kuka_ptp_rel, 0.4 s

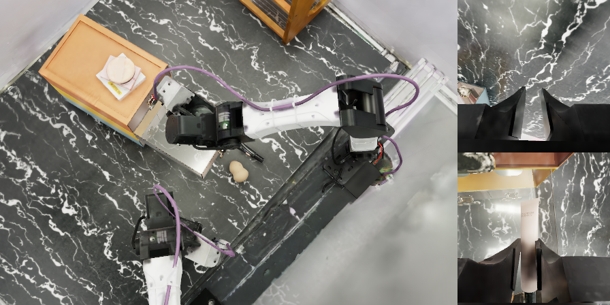R joints 48 103 78 -35 38 26, 343 -66 123, 72 -12 -68, 9 -96 27, 22. L joints -37 73 51 -61 8 116, 195 165 90, 2 -17 -98, -44 88 -16, 22. Camera 46 119 1264, 14 -15 -98, -71 -70 0

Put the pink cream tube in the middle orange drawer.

R: PTP_REL {A1 -0.06, A2 0.62, A3 -1.59, A4 2.07, A5 -0.16, A6 0.09}
R: GRIP(14.8)
L: GRIP(21.6)
